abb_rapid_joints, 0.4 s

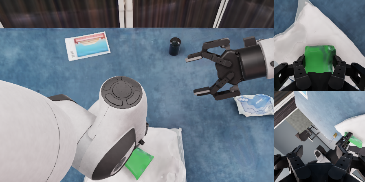R joints -74 15 59 -137 56 107 -52, 449 -157 215, -1 94 -34, -69 -25 -67, 74. L joints -48 4 11 -156 -2 160 -125, 319 10 58, 0 0 -100, 70 -72 0, 56. Camera 81 -6 817, 48 -2 -88, -4 -100 0
T_ROB_R: MoveAbsJ [-74.4,15.5,59.4,-136.9,56.3,106.7,-51.8], vmax, fine, tool0;
T_ROB_R: g_MoveTo 73.8;
T_ROB_L: MoveAbsJ [-48.4,3.6,10.8,-156.2,-1.8,159.7,-125.0], vmax, fine, tool0;
T_ROB_L: g_MoveTo 55.9;

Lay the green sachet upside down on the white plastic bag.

T_ROB_R: MoveAbsJ [-74.4,15.5,59.4,-136.9,56.3,106.7,-51.9], vmax, fine, tool0;
T_ROB_R: g_MoveTo 73.9;
T_ROB_L: MoveAbsJ [-48.3,3.5,10.8,-156.2,-1.4,159.7,-125.1], vmax, fine, tool0;
T_ROB_L: g_MoveTo 57.7;
